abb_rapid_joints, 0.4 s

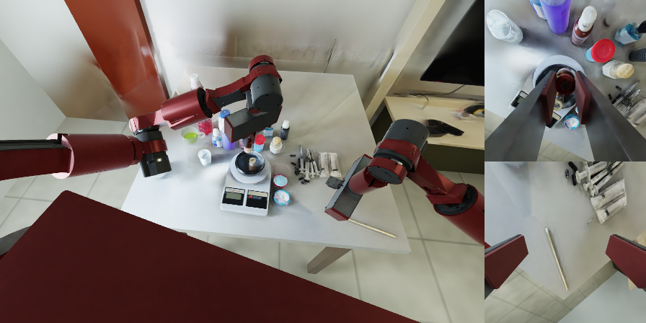R joints 166 -80 -155 -97 56 109 0, 482 -141 107, 34 0 -94, 90 -28 33, 92. L joints -135 -96 149 -86 -29 116 -115, 562 165 140, 12 12 -99, 77 -64 2, 19. Torso joints 568. Base. Head 20 54. Camera 93 23 711, 55 19 -81, 34 -94 1
T_ROB_R: MoveAbsJ [165.6,-80.5,-155.2,-96.8,56.4,109.1,0.5], vmax, fine, tool0;
T_ROB_R: g_MoveTo 91.8;
T_ROB_L: MoveAbsJ [-135.5,-96.4,149.4,-86.4,-28.7,116.2,-115.3], vmax, fine, tool0;
T_ROB_L: g_MoveTo 19.0;
Set_torso [568.3];
Set_base [0.0,0.0,0.0];
Set_head [19.5,54.4];

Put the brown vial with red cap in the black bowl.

T_ROB_R: g_MoveTo 91.6;
T_ROB_L: MoveAbsJ [-134.4,-95.2,151.6,-89.0,-30.0,116.5,-117.6], vmax, fine, tool0;
T_ROB_L: g_MoveTo 0.0;
Set_base [-0.1,0.0,0.0];
